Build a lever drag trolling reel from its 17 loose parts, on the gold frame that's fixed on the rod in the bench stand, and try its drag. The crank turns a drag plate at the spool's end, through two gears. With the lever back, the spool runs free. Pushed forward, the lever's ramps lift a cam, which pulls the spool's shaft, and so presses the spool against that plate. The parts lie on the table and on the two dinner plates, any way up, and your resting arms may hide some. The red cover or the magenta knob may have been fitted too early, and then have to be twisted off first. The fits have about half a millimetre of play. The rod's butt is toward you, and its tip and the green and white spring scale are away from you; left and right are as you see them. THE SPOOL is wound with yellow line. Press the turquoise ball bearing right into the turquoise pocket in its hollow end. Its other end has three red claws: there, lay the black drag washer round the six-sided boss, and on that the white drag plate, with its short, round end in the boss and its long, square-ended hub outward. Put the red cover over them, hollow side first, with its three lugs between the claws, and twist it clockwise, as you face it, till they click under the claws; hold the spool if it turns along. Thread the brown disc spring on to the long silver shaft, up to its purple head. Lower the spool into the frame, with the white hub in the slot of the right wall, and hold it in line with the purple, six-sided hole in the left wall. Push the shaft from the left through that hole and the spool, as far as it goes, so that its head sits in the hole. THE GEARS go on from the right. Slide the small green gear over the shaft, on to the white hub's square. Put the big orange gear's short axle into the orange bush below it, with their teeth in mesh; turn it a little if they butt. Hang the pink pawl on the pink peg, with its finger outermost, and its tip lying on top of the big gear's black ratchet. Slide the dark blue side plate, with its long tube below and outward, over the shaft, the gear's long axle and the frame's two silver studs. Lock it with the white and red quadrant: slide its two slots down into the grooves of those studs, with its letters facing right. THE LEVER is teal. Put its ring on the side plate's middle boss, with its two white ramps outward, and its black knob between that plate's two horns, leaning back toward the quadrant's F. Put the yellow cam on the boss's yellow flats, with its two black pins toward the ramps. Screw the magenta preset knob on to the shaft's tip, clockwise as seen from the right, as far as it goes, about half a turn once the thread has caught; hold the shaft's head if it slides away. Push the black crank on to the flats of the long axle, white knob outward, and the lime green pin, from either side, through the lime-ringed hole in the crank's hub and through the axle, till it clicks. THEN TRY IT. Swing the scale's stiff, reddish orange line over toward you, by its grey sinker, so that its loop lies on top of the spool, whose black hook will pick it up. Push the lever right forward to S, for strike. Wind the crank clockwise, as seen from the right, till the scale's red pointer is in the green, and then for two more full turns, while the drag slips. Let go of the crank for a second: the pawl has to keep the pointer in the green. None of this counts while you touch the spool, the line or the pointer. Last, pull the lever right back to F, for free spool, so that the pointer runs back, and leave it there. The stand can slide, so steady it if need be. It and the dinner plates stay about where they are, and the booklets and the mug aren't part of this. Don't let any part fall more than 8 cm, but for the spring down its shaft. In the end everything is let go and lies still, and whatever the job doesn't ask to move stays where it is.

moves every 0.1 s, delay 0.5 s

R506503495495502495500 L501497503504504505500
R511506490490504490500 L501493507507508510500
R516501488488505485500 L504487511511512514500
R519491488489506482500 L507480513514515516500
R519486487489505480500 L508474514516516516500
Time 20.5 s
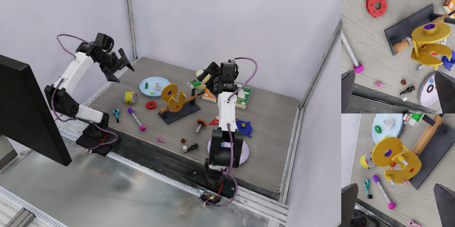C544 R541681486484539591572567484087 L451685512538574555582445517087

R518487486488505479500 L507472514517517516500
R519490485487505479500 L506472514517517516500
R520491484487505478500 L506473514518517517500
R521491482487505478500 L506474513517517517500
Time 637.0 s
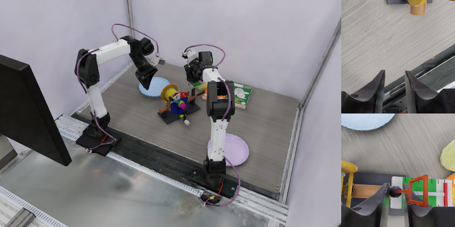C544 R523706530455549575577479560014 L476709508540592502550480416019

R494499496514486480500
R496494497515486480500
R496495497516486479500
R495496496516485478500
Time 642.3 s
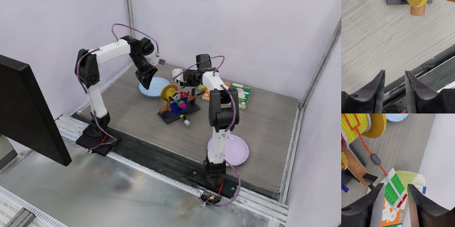C544 R519700512445555563503426567026 L479708508541591503550480416019

R493484479512515514500 L531494492498498504500
R494489481510514512500 L527494494498498504500
R494490481511514513500 L529494495499498504500
R495489483512515514500 L528495495499498504500
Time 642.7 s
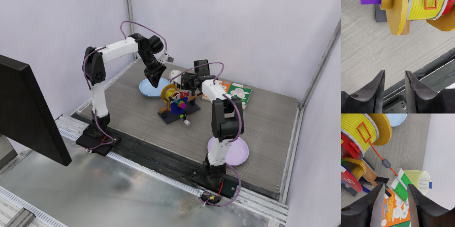C544 R515697504446547570516425564026 L492705508542591503550479416019

R497494483512515514500 L528494496499499504500
R494501479510513513500 L532495494499500503500
R493504478510512513500 L532496494499499503500
R493508478509511512500 L530496494500499503500
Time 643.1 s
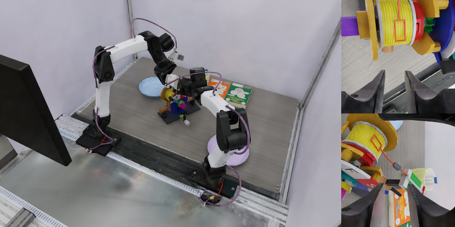C544 R511695497448537577530424557026 L503703507542591502550479416019

R494513478508511512500 L518503493500498503500
R496511482508511511500 L505509492499498504500
R499509484508511511500 L495513493499498505500
R500505487508510510500 L496511496499498503500
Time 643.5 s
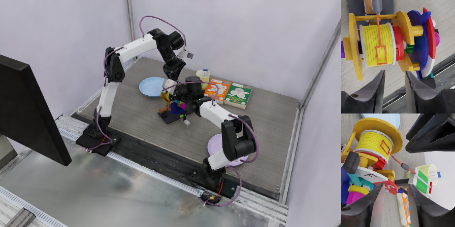C544 R508698490452528583542425550026 L516699507544590503548479415019

R502500490508509509500 L498506497
R502494499508508508500 L499502496
R502491505508507507500 L499500495502499499500
R501491509507505505500 L498499494
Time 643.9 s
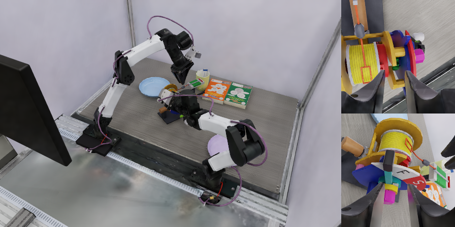C544 R503707483454525585549427548026 L522701505542591502549479415019

R500494508505504504500 L498497495
R500495508505503503500 L497495496
R501493509505504503500 L497493497
R500492510505504503500 L498492498
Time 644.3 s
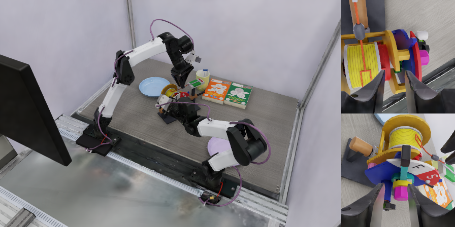C544 R502708481457520588555428543026 L521706505539592501550479416019

R501490507505503503500 L497492497
R502486506506503503500 L496492497
R503482505506503504500 L496493497
R502482504506503504500 L497493497
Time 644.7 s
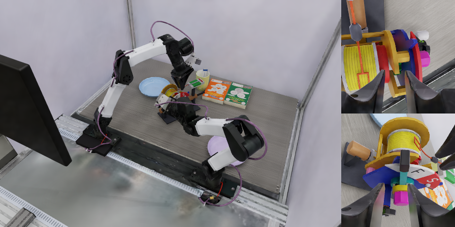C544 R501710483457520588555428543026 L522707504540592501550479416019

R502483504506503504500 L498495498
R502484503506503504500 L500498500
R502485503505503503500 L500502501
R502488502504502502500 L500503501
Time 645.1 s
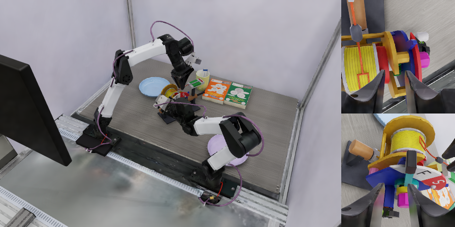C544 R501711484458521588554428543026 L521706504540592502550480416019

R502492501503502502500 L500503501
R502495500 L500503501
R501498500 L500503501
L500503501
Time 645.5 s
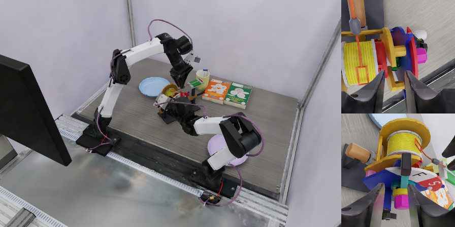C544 R501709485458518589556428540026 L521704504542591504550480416019

R500503499 L501503500
R500504499 L501503500
R500504499 L501503500
R500504499 L500503500
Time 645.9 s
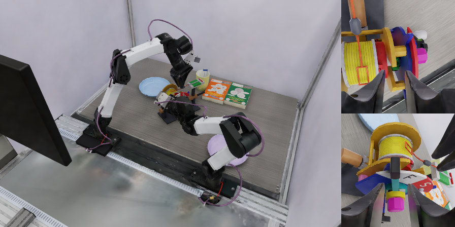C544 R502706486460514591559428537026 L521704504542591504550480416019

R500504499 L501503500
R500504499 L501503500
R500504499 L501503500
R500504499 L500502500
R500504499
R500504499
R500504499
R498503502 L502502500
R497503505500499500500 L503505501
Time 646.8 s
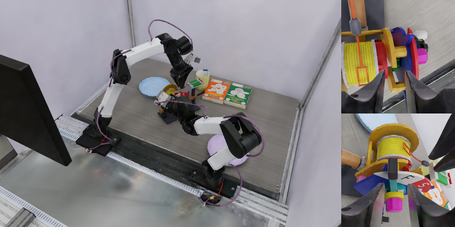C544 R502706486460513591559428537026 L521705504541591503550480416019

R496503508 L503508501
R494503511 L503511501
R493501511 L502513500
R493497512501498501500 L501512500
R493492511 L501506500
R492489512502498502500 L501503500
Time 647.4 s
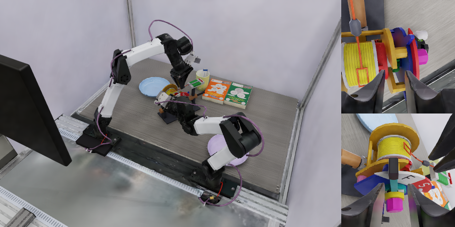C544 R502707486460514591558428537026 L521705504541591503550480416019

R491488512503498502500 L501500500501500497500
R491488511503499502500 L501498499501500497500
R493489509503499502500 L500494499501500497500
R494489507 L500494499501500497500
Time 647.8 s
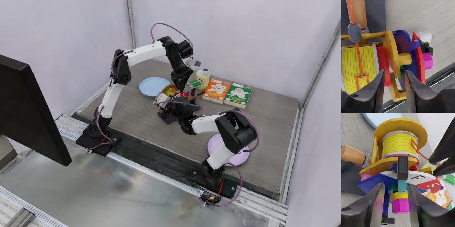C544 R502711488461518590557428539026 L521711504538592502551481416019

R494489507 L500494499501500497500
R494489507 L500494499501500497500
R494489507 L500494499501500497500
R495490506 L500494499
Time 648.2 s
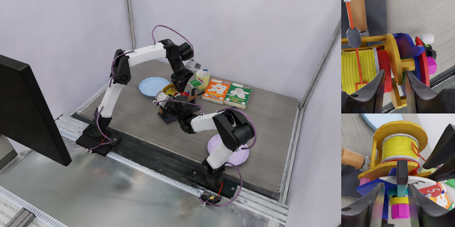C544 R501711490460517590558428539026 L521713504538592502551481416019

R496490505 L500494499
R497491504 L500495499
R497491504 L500495499
R497491504 L500496499
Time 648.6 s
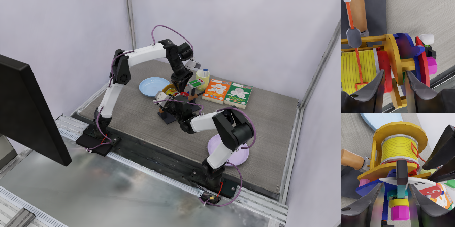C544 R500710490461517590558428539026 L521713504539592502551481416019

R497491504 L500497499
R497491504 L500498499
R497491504
R497491504502499501474 L500499499500500500482
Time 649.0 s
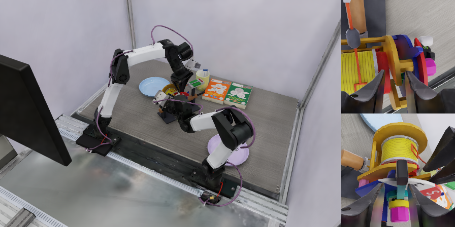C544 R500710491460517590558428539026 L521712504540592503550480416019

R497491504502499501474 L500499499500500500482
R496493502501498501483 L500499499500500500490
R495496501 L500499499500501500494
R495496500 L500499499500501500494
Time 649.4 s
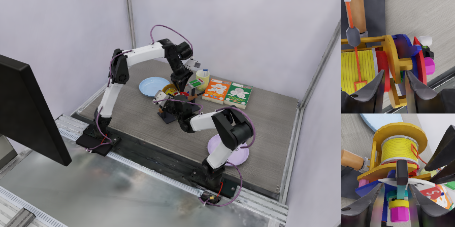C544 R500710491460517590558428539026 L521711504541591503550480416019

R494496500 L500499499500501500494
R495496500
R495496500
R496496501
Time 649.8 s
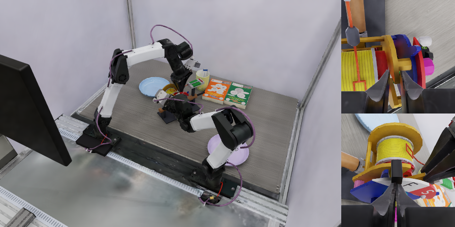C544 R501709492462515591559428537000 L521711504540591503551480416008

R495496500
R495496500
R495496500
R496496501
R496496501
R495496500
R499499498501499500500
R503501496500500500500
R505501493
R506501491
R504498489500500501538
R502498489499500501538
R501501489498500501532
R499505489497500500500
R499507491497500499500
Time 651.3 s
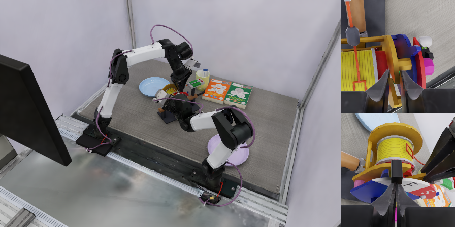C544 R501708491462515591559428537000 L521711504540591503551481416008

R499507494497500499500
R501508496497501499500
R501507497497501499500
R501507497497501499500
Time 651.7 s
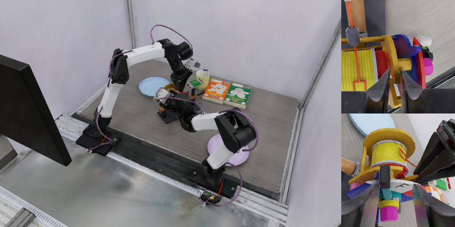C544 R501705490461512591561429536038 L521711504540591503551481416008

R501507497497501499500
R501507497497501499500
R501508497497501499500
R501507498
R501505498
R502503499
R502502499
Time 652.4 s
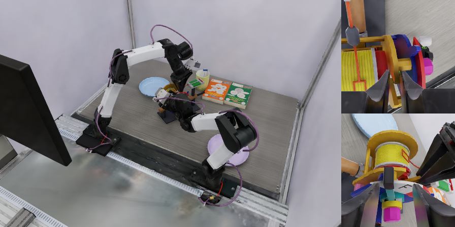C544 R500705490460513591561429537038 L521711504540591503551481416008

R502501500
hold
hold
hold
